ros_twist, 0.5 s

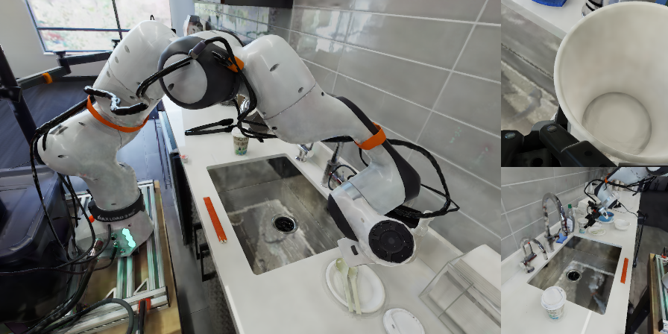R 656 -305 65, 57 41 -71, 58 -81 0, 76. Camera 126 -602 628, 33 76 -56, 93 -36 6

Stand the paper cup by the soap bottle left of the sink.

twist: {linear: {x: 0.010, y: 0.008, z: 0.065}, angular: {x: 0.00, y: 0.00, z: 0.00}}
gripper: {position: 0.077}
